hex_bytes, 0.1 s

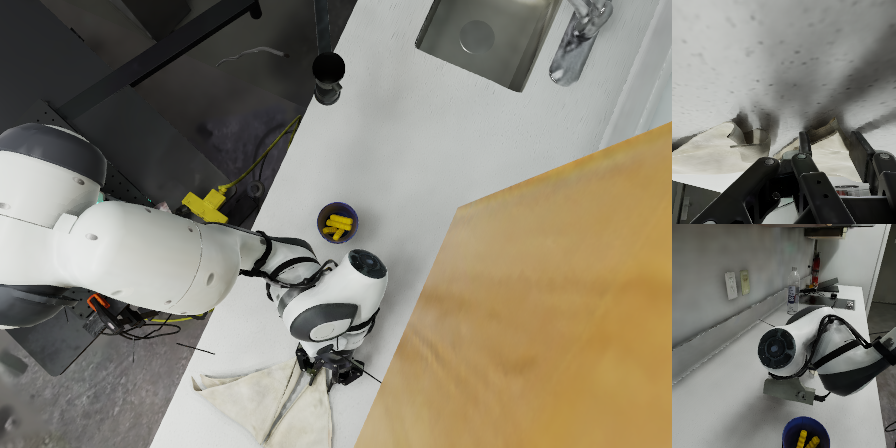R -32 951 -254, -24 66 -71, 95 -1 -32, 35. Camera 966, 0 100 7, 100 0 0

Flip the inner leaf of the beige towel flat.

7B37EB7CB7F785F80EFFF
